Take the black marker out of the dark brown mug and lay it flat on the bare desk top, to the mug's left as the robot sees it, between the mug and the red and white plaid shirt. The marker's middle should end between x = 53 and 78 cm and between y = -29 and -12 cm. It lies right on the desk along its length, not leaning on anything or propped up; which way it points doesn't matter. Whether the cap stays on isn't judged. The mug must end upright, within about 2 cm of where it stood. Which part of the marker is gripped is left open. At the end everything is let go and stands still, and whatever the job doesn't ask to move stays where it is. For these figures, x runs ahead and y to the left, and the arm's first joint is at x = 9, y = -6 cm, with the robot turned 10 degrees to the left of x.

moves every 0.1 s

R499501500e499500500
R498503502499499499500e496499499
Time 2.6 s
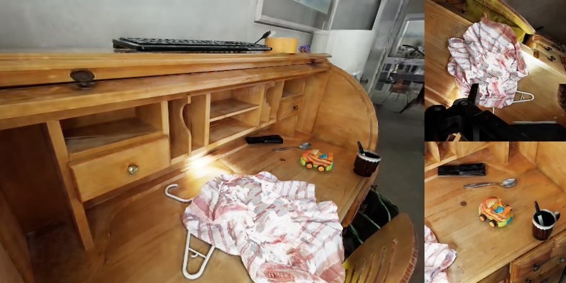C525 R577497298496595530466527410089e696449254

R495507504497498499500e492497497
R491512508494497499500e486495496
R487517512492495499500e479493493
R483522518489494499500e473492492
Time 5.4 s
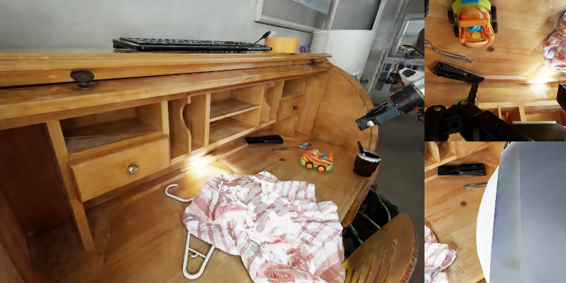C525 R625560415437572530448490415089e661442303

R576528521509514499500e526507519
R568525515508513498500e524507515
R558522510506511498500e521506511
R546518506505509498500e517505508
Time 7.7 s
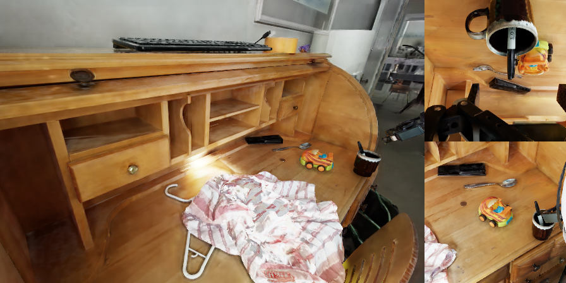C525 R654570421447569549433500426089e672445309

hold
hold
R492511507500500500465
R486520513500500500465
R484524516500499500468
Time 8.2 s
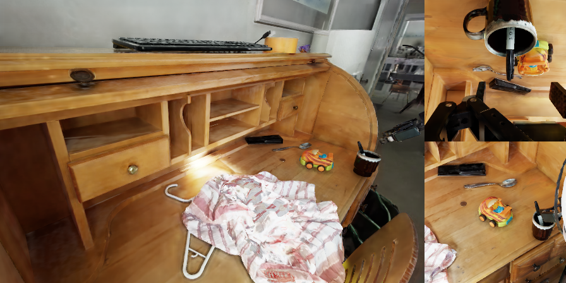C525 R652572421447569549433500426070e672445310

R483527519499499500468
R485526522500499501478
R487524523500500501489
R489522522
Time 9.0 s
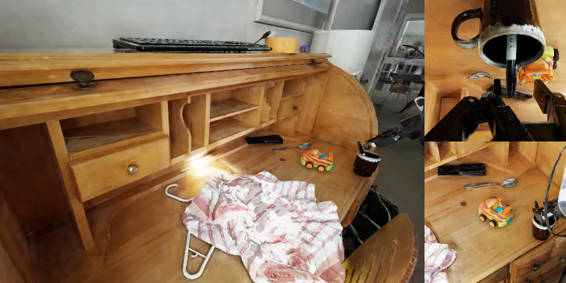C525 R646580425446570548433499426043e677450319

R494513514
R493514514
R493513514
R495512512
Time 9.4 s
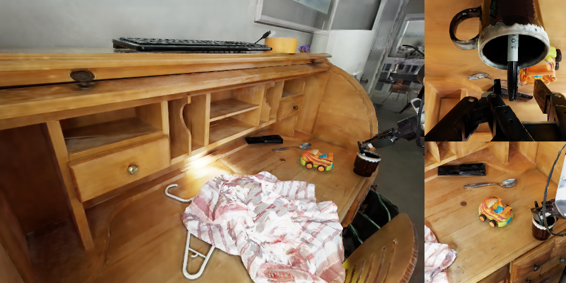C525 R645582427446569548433499426043e677452321

R497510511
R498508510
R498507509
R498507509
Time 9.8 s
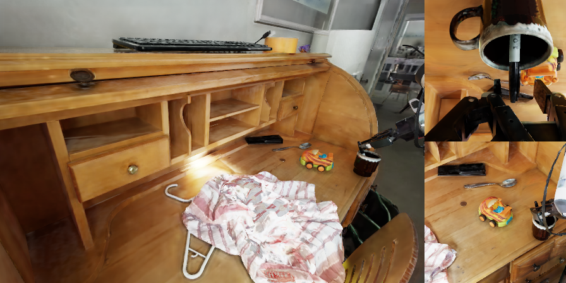C525 R645582428446569548433499426043e678453322

R498507508
R499506505
R501504503
R502502501
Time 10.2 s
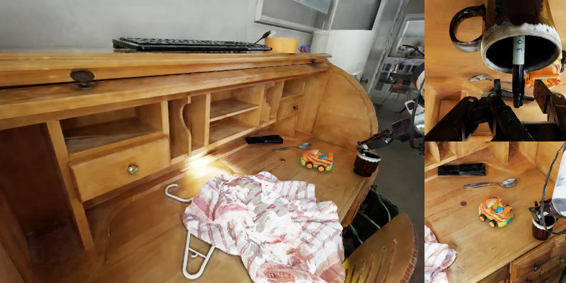C525 R644584430446569548433499426043e679454324

R502500500
R501498499
R500498499
R500498499
R500498498
R500498498
R500498498
R500498498
R500498498
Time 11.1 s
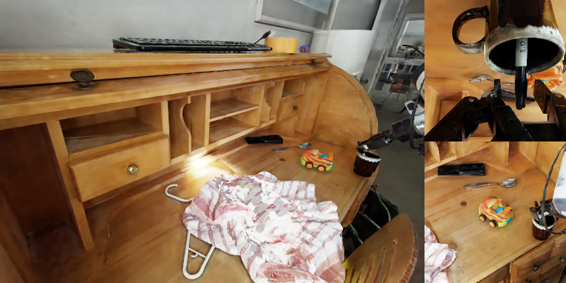C525 R644584430446569548433499426043e679455325

R500498498500500500460
R500498498500500500460
R500499498500500500461
R500499498500500500471
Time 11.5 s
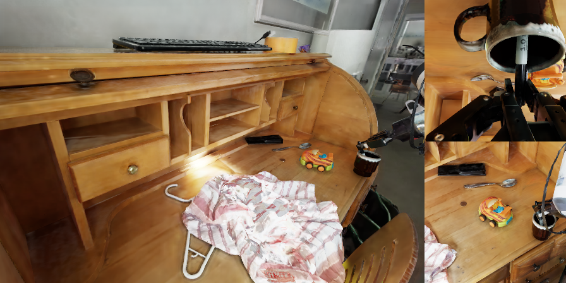C525 R644584430447569548433500426016e678454324

R500500497500500500481
R499501497500499500488
R500501498500499500488
R500501498500499500488
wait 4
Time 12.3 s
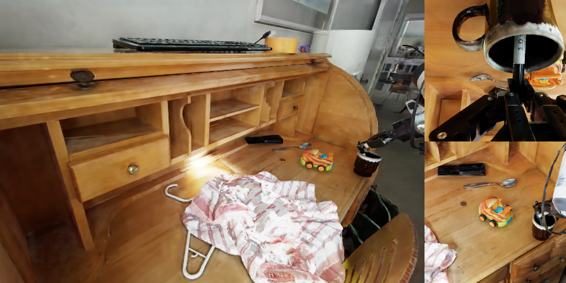C525 R644584430447569548433500426013e678454324

R498494501
R496487503
R492473508498500498490
R487461513495500496490
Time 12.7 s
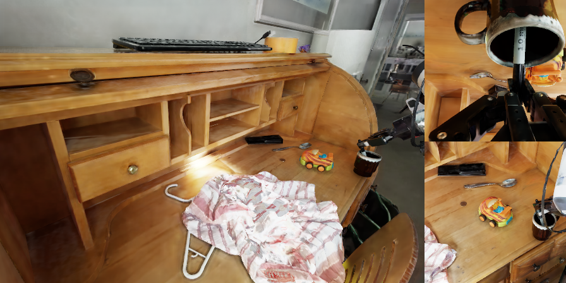C525 R644581430447570547434500425013e677453323

R481453517492501492490
R478449520489502489490
R480455520489503487490
R484463520489504486490
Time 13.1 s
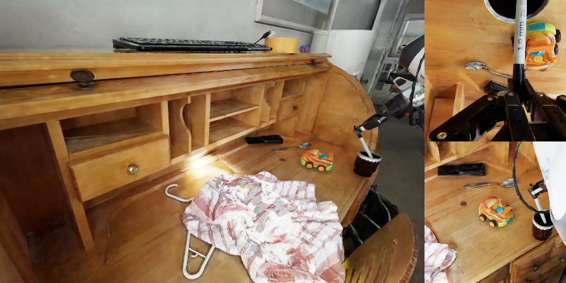C525 R638568434454580538436500423013e669448318

R491477516492504490490
R497489512495504495490
R501498509497503499490
R503502509498503500490
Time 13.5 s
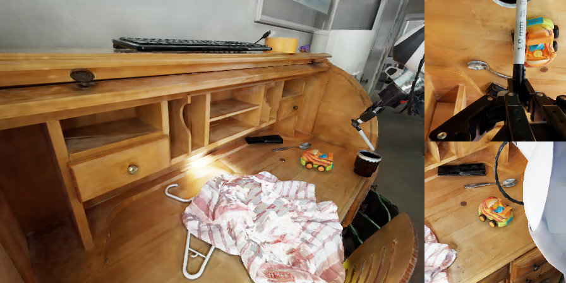C525 R636564435461585535434501425013e665447315

R502501509
R498501509
R496501509
R496501508
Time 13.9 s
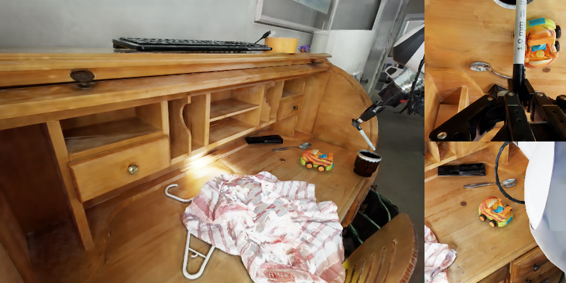C525 R637563436461585535433500426013e665447316

R498502506
R500502504
R501501502
hold
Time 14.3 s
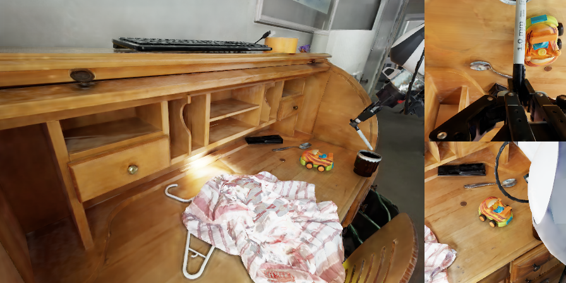C525 R636564437461585535433499426013e666448317

hold
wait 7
R491503492497503498490
R481508484493506495490
R470514477489510493490
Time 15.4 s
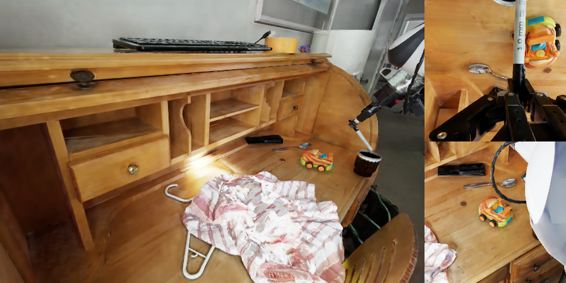C525 R634565436464587532431498428013e665448318

R464518471487512491490
R468516473488512492490
R471518473488513492490
R474520473487514492490
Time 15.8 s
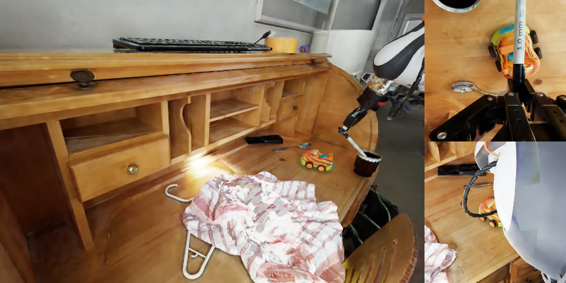C525 R623571429475594524423496436013e659448318

R479519475488512493490
R477523475487512492490
R475527476486512492490
R477527480486511493490
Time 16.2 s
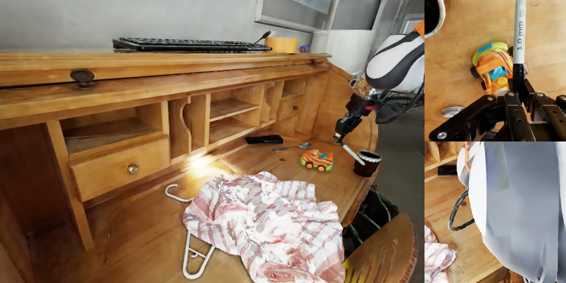C525 R615576421485598515416495446013e654449319

R474530482486512493490
R474533484485513492490
R477531487486511492490
R475534487486512492490
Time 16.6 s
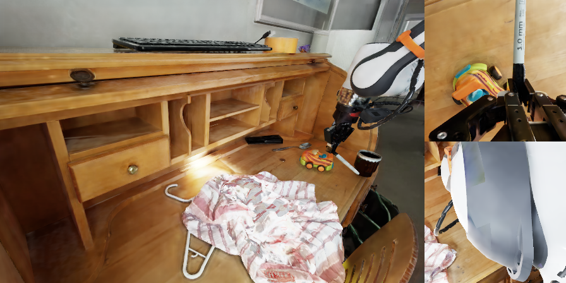C525 R608584415494600503410495457013e650452323

R474536487485512492490
R477533488487511492490
R477536489487511492490
R479536490488510493490
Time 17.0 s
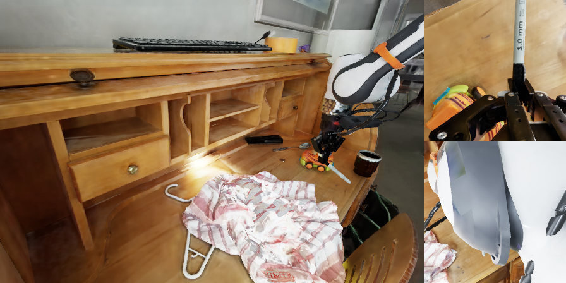C525 R601592410501600491405498468013e644458329

R481535491488509493490
R486527495491506495490
R489524497494504497490
R492521498496502498490
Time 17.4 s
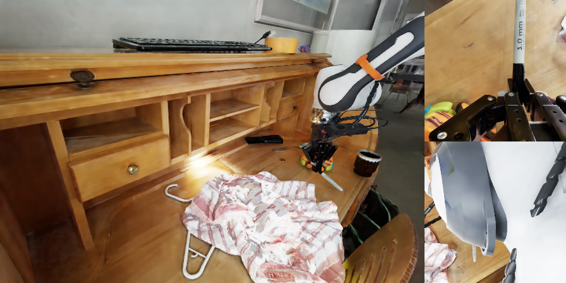C525 R597600408504599484404499473013e640464334

R493520496497501498490
R493518496
R493516496
R494513497
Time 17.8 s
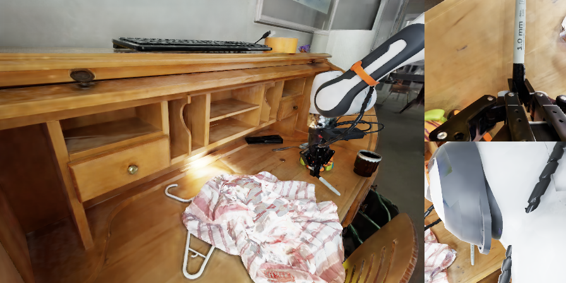C525 R596603407505598482404500474013e639466336

R496513498
R497514499
R497515499
R496515500
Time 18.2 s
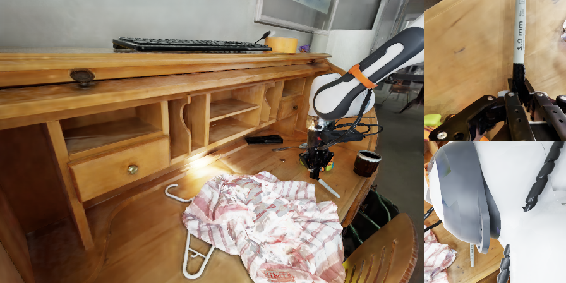C525 R596605406505598481404500474013e638467336

R496512501
R496510501
R496508501
R497507501
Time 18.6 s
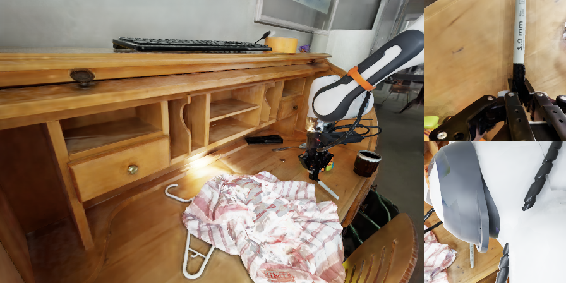C525 R596606406505598481404500474013e638468337

R497507501
R497507500
R497506500
R497505500
R499502501
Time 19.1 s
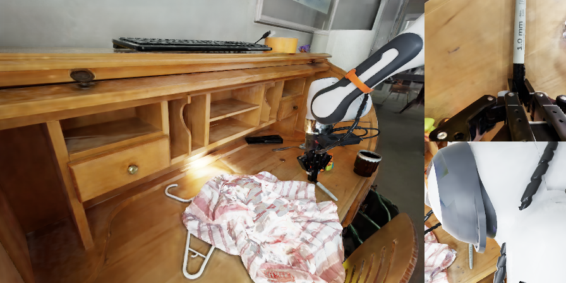C525 R595608406505598481403500474013e637469337

R500500501
hold
hold
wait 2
R500500499500501500522
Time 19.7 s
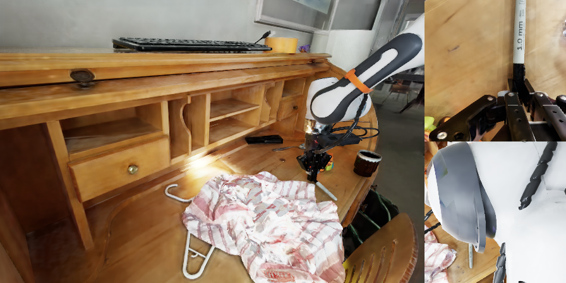C525 R595608406505598481403500474013e637469337

R500500499500501500522
R500500499500500500521
R500500499500500501511
hold
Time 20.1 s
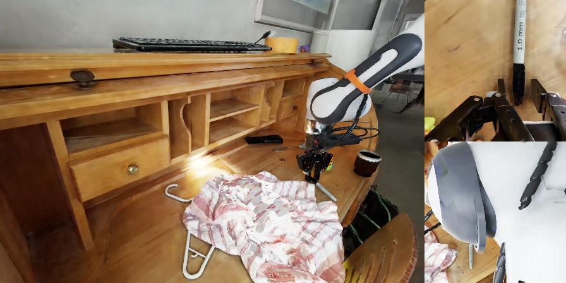C525 R595608406505598481403501475034e637469337

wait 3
R500499498
R500499498
R500499498
R500500498
R500491497
R500482497
R503465495500500500507
R505450492499500500507
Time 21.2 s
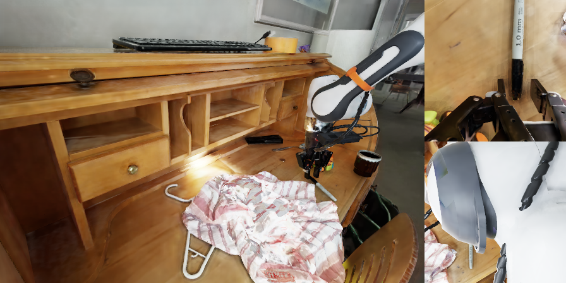C525 R594606407505598483403500475035e637468337

R510440486498500500540
R513435481498500500536
R516441478498499500540
R517448477498499500535
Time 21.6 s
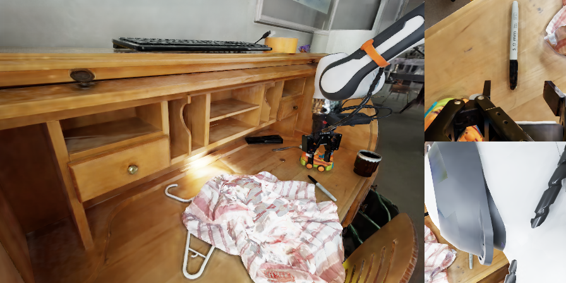C525 R597589406505598483403501475069e641459329

R514465480498499500525
R510479484498499500515
R506490488498499501506
R504496491
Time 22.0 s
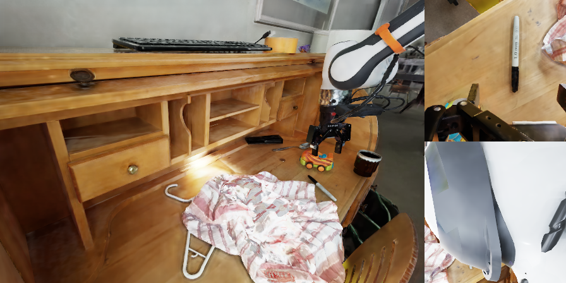C525 R599583403505598483403501475089e643454324

R503497493
R502496495
R501495497
R501495497
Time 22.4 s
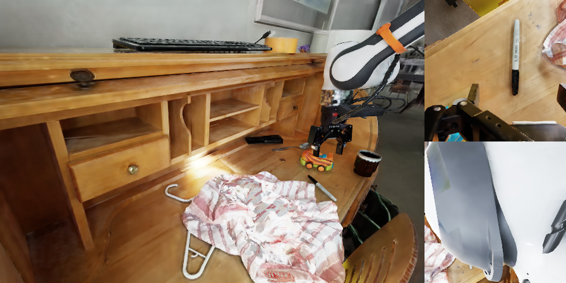C525 R600583402504598482403500475089e643454323

R500496498
R500497498
hold
hold
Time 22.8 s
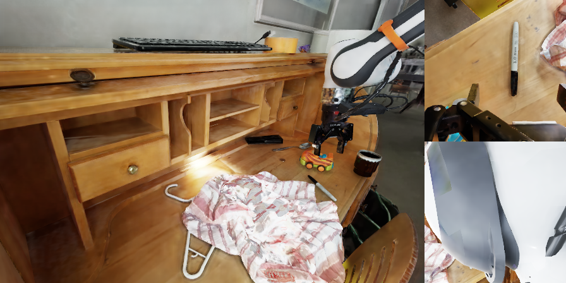C525 R600581401504598482403500474089e644453323

hold
hold
hold
hold
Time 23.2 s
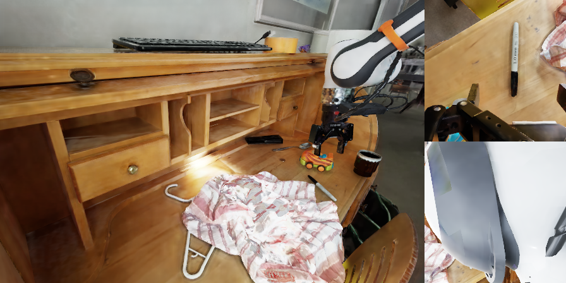C525 R600581401504598482403500474089e644453323

hold
hold
hold
hold
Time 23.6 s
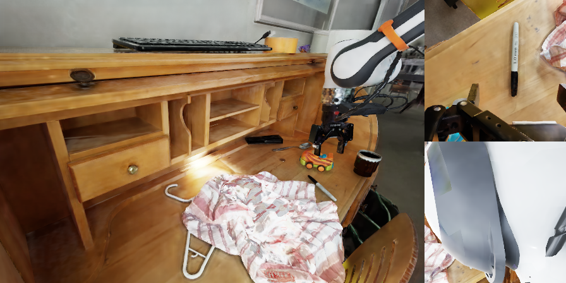C525 R600581401504598482403500474089e644453323

hold
hold
hold
hold
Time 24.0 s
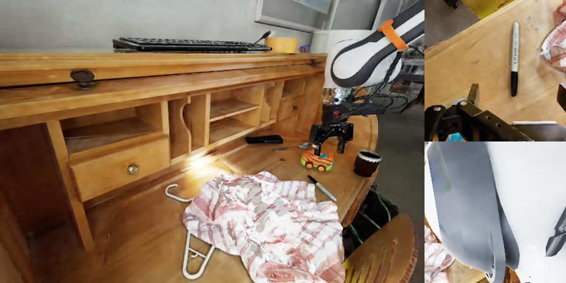C525 R600581401504598482403500474089e644453323

done
